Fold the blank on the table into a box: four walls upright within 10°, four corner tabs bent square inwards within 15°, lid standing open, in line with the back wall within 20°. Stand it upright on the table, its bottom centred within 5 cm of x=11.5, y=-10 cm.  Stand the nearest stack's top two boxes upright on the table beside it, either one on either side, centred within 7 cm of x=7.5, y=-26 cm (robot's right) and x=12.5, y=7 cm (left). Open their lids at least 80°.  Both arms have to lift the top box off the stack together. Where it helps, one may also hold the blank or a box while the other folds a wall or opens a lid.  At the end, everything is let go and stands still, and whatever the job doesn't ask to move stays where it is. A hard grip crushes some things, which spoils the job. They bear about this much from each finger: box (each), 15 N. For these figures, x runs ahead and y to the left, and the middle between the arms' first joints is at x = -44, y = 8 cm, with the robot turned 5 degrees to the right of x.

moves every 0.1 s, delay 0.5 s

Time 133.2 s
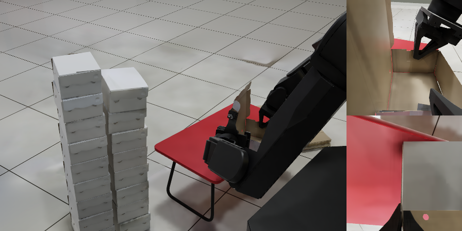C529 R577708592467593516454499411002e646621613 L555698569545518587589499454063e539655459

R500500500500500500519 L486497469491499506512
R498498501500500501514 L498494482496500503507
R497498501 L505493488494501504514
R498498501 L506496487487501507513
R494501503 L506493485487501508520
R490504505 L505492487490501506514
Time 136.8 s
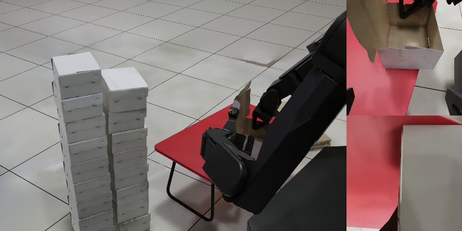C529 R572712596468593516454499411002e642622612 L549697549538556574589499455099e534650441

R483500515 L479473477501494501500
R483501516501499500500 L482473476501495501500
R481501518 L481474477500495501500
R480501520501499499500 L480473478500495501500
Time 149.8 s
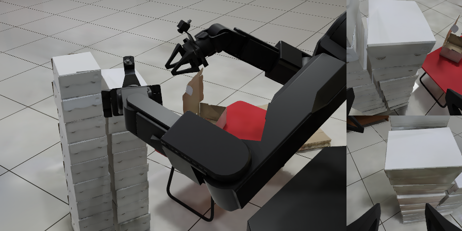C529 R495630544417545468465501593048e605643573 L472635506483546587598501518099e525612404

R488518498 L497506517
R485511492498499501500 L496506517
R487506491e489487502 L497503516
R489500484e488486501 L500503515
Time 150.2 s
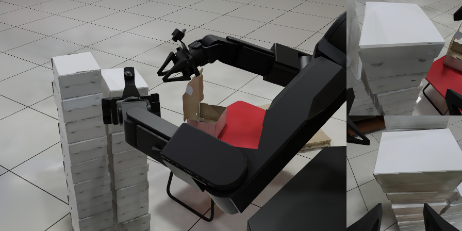C529 R489637544414538466463500593045e604641573 L469642513482537591598501519099e525620409

R491498485 L499506513
R491500491 L498504516
R493499489 L501504513
R493496486 L504504509
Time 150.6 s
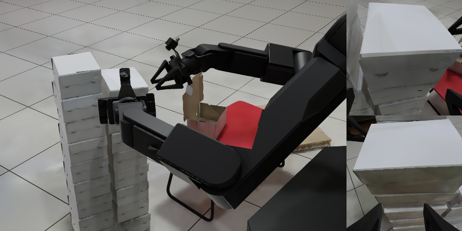C529 R484643546413537467464501593045e601638575 L466643518481534592598501520099e523623415

R492495486e490488500 L507504507
R492496487e490486502 L509503509
R493498488 L512502510
R493501491 L514501512
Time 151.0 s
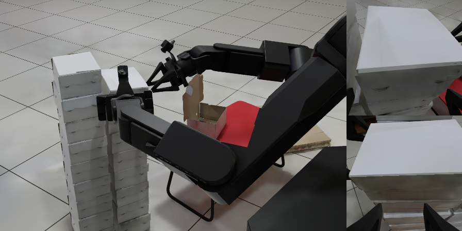C529 R481644544414538466463500593045e598634576 L465644522481534592598501520099e522624419

R494501490 L514500511
R496498487 L512501509
R497495486e495495498 L510501507
R498496488e496495499 L509502507
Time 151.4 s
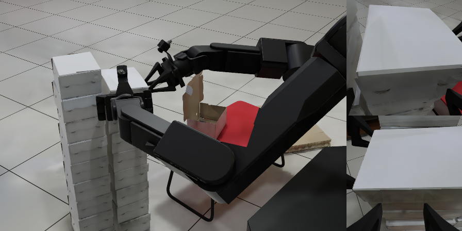C529 R479643542414537465463499593045e596630576 L464644523480535592598500521099e521624419

R499497490 L508503506
R499498493 L508503506
R499498494 L507503505
R499499493 L505503503
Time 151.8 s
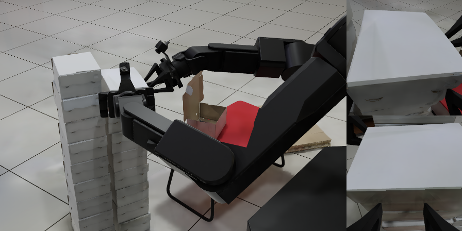C529 R477644542414538466464500593045e594629576 L466643524480534592598501521099e521625420

R499498494 L505503502
R499498494 L505502502
R499498494 L505502502
R500498495 L504502502
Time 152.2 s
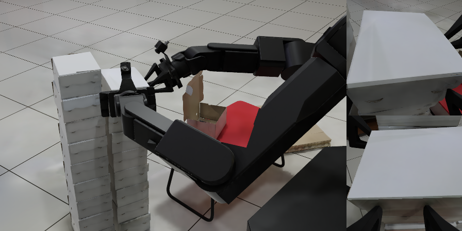C529 R477643541414538466463500593045e594628576 L466643525481534592598500520099e521625420

R500498495 L504502502
R500498495 L504502502
R500499496 L504501502
R500499497 L504501502
R500499497 L504501502
R500499497 L504501502
R500499497 L504501502
R500499497 L504501502
R500499497 L504501502
R500499497 L504501502
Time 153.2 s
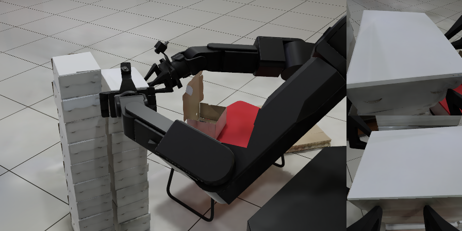C529 R477644541414538465463501593045e594628576 L466643525480534592598500521100e522625420

R500499497 L504501502
R500499497 L504501502
R498499497 L505501503
R497499497 L506501503
R498492498 L507494504
R499485498 L508488504
R507481499 L516483505
R514477500e511499515 L522479506501503501500
R516479500499499504500e513500518 L525480506502504502500
R515489501503499502500 L523482506502505503500
R510492500 L518484505502504502500
R509492500 L517483505503504502500
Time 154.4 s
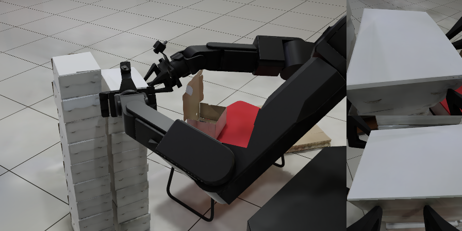C529 R477644541415539465463501593045e593627576 L466643525479536591597500522101e522625420

R510495500 L517484505503504502500
R510494500 L518485505502504502500
R509497500e507500509 L516485505502504502500
R506498500e505499507 L514485504502504502500
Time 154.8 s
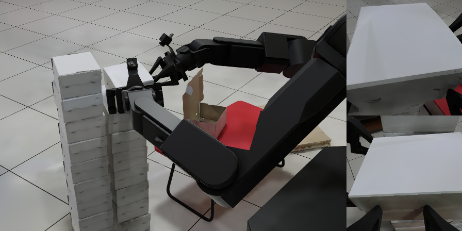C529 R481638541415539466463501593045e596627580 L471641526479537590597499523101e523626418

R504500499 L511486504502504502500
R502499500 L510485504503504503500
R502499500 L509484504503504503500
R502499500 L509485504503503503500
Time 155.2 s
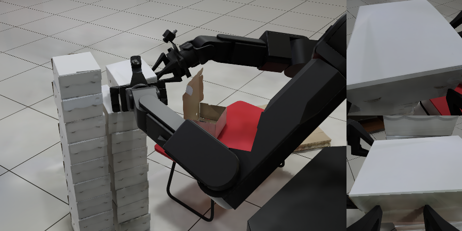C529 R484636542414538466463500593045e598628582 L474640527479537590597499523101e524626418

R502499500 L509485504502503503500
R502499501 L510485504502504503500
R502499501 L509485504502504503500
R502499501 L509485504503504503500
